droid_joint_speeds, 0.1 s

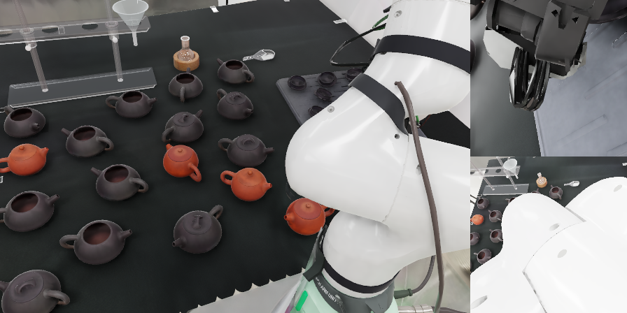R joints -40 40 -11 -108 31 99 -102, 427 -258 54, 33 77 -55, 92 -39 0, 67, tips -11 -85 261, -13 10 267, -38 -48 187, -55 -49 184, -73 -50 175. Camera -247 307 724, 66 -27 -70, -35 -94 4

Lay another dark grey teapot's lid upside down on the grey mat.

[0.38, -0.87, -0.08, -0.89, -0.06, 0.30, 0.49, 0.23, 0.000, 0.000, 0.000, 0.000, 0.000, 0.000, 0.000, 0.000, 0.000, 0.000, 0.000, 0.000, 0.000, 0.000, 0.000]
